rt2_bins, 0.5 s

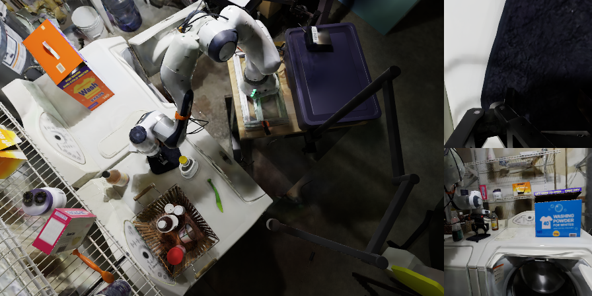R 552 352 11, 2 -1 -100, -57 82 -2, 66. Camera 272 660 1192, -4 -25 -97, -99 14 0

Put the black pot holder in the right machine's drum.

0 97 104 128 128 127 115 52
